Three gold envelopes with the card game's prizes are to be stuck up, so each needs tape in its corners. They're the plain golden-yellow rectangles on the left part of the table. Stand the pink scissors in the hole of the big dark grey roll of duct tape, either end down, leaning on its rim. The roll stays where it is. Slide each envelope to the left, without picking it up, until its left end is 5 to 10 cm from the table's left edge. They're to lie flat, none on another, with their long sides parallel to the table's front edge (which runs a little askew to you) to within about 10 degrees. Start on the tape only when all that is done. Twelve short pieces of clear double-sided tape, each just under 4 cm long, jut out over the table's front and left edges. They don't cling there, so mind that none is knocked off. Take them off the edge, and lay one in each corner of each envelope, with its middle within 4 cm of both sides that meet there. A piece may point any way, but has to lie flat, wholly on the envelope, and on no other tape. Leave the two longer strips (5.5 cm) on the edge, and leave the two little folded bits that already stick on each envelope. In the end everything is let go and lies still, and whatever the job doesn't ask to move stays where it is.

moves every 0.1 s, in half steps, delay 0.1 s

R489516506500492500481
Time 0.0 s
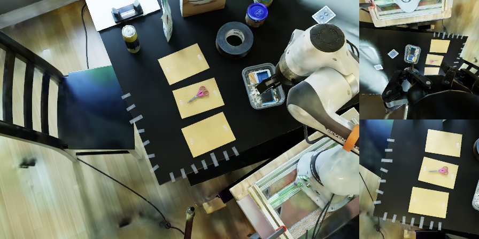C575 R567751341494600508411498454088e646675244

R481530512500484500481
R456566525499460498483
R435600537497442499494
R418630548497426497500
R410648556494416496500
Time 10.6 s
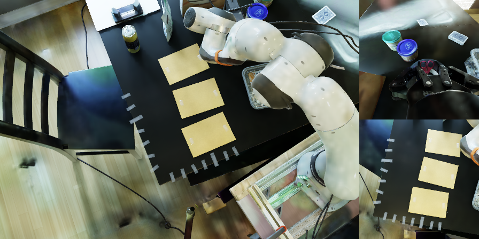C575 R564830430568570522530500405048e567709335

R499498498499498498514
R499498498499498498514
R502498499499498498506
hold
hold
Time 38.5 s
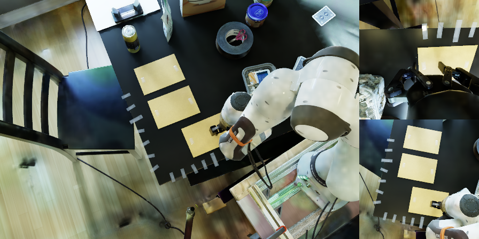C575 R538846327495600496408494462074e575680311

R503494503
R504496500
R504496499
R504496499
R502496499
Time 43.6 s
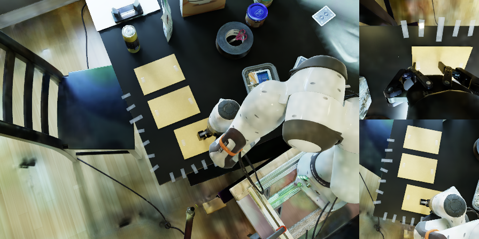C575 R525847322492600499408492462074e569682305

R481504488
R481504488
R481504488
R481504488
R481504488
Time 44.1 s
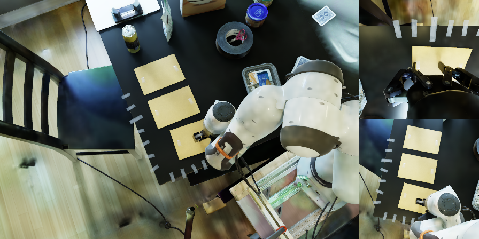C575 R521847321492600499408492462074e568683303

R481504488496502495500
R481502488
R481502488
R488502492
R495502493
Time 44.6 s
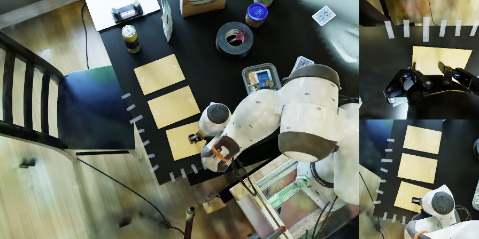C575 R517847319492600498408492462074e566684301

R501502497
R504502499
R506502498
R506502498
R506502498
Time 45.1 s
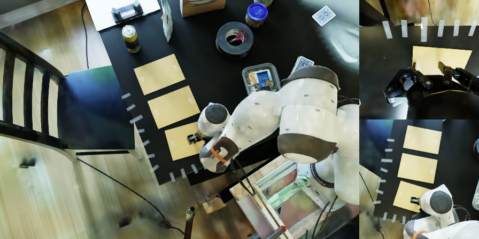C575 R516847319493600498408492462074e566684300

R504502499
R504500499
R504500499
R504500499
R504500499
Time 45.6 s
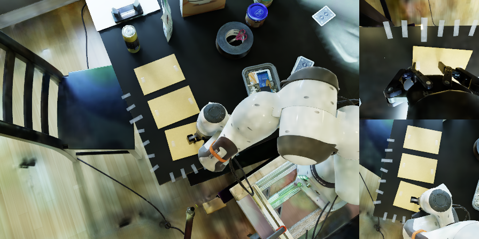C575 R516847319494600497407493463074e566684299

R504500499
R504486499
R504472499
R503456503500502500500
R500442506
R499438537501508504500
R501440566501512504500
R505462581501514504500
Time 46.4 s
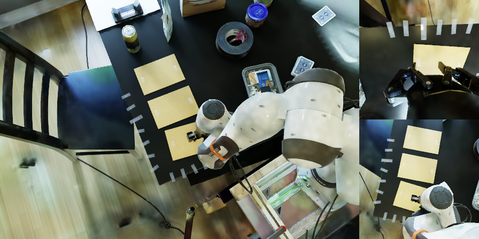C575 R516843321495600497406494465074e568682298

R504484584501514502500
R498508563501510502500
R494526541501506502500
R491532523
R487532511
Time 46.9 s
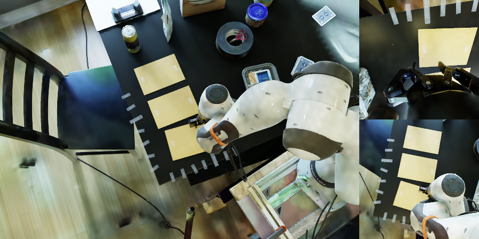C575 R519842333495600498404494474074e570681301

R484522508
R482510509502498506500
R483502511505498507500
R483498511505498507500
R485498510505498507500
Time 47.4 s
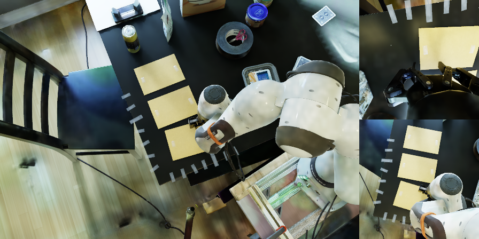C575 R519845333496600496403496475074e567684303

R485498510505498507500
R488498509504498505500
R492500507
R498502505
hold
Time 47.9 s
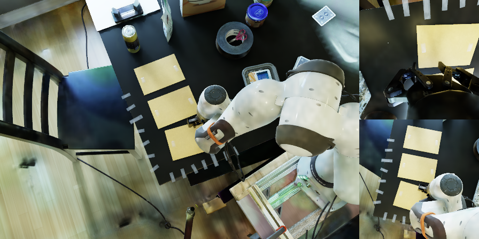C575 R517845334494600498404494474074e567684304

hold
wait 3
R500484500
R500470500
R500456496
R505444490
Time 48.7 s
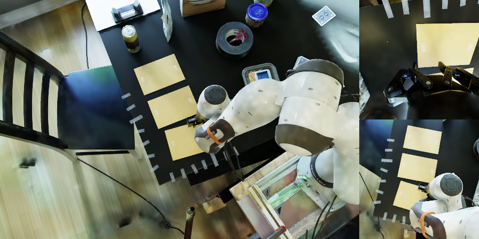C575 R516845334493600499404493474074e567684304

R512458470
R524478450
R529502453496502495500
R526518462
R517518478
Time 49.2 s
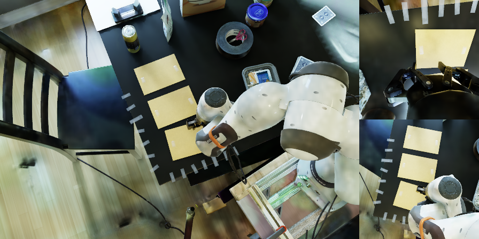C575 R516842330493600499404493472074e568682301

R512520491
R509514496
R508508499
R504502499
hold
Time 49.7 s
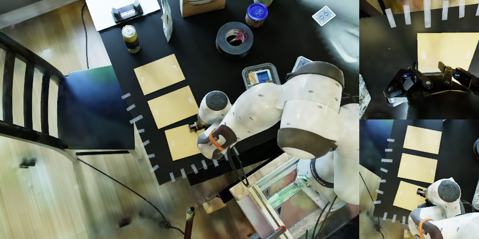C575 R518845329494600498404494472074e567683302

hold
hold
hold
hold
hold
hold
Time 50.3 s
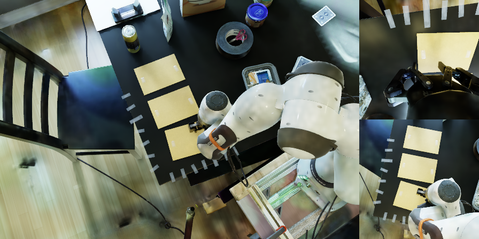C575 R518845329494600498404494473074e567683302

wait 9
R499502498
R499506498
R499508498
R500512500
R501512502
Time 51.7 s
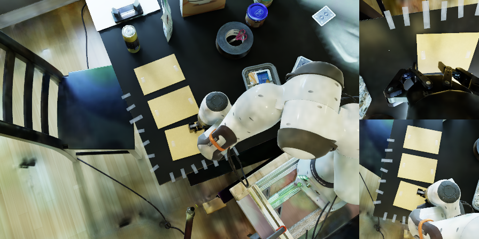C575 R518846328494600498404494474074e567683302

R499514503
R500514504
R500514504
R500512504
R499512503
R497510503
R495508504
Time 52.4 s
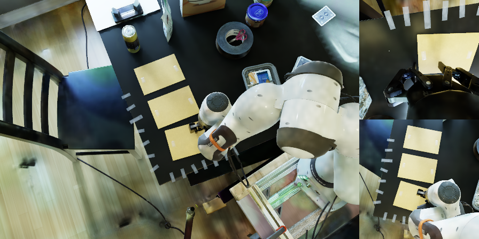C575 R519846328494600498404494474074e567684303

R493506503
R493502503
R496500501
hold
hold
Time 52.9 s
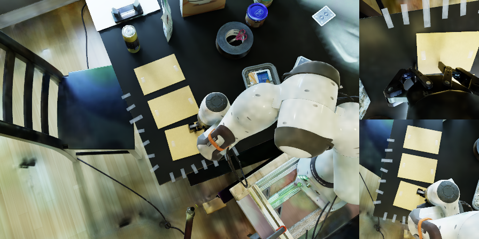C575 R518847329494600499404494474074e566685303

hold
R497498499
R495498498
R486498497500494500500
R479500495500490500500
R474500495500484500500
R473500495499478498500
R481502494499482496500
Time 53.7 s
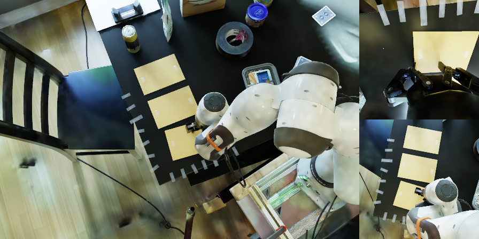C575 R515847329492600499405492471074e565685303

R492502495499486496500
R500502496498492494500
R505502496498492494500
R505502496498494494500
R506502498498494494500
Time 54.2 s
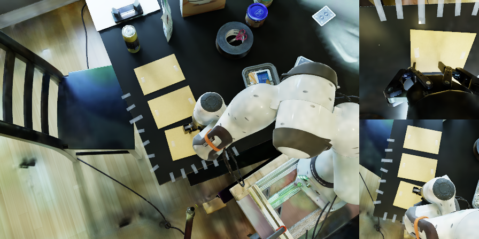C575 R512847328492600498406492466074e565686303

R506502498499496496500
R506502498
R504502500
R504502500
R504502500
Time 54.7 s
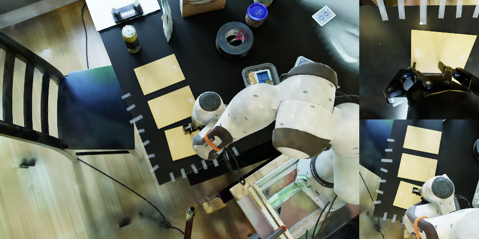C575 R512847328493600497407493464074e565686303

R504502500
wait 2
R504486499
R504472499
R504456500500504500500
R504440499500506500500
R518444497501510502500
R537454497501514502500
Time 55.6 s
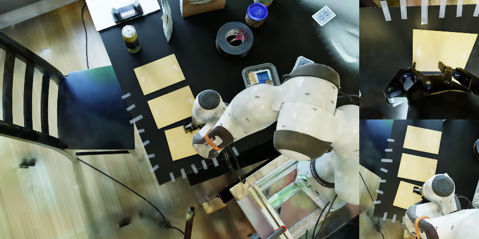C575 R513845329495600498406495465074e566684301

R538480494501514502500
R528504494500514504500
R511510496500510506500
R497510499503508507500
R493506503503506507500
